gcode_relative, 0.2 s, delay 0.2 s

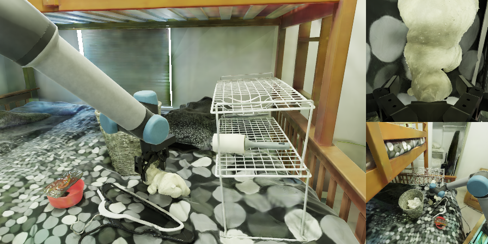R 636 232 59, 7 2 -100, -97 -21 -7, 85. Camera 232 -476 511, 58 76 -30, 79 -61 -1

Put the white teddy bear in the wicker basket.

G91 G1 X0.0 Y0.0 Z0.0 A0.0 B-0.2 C0.0 S25.3
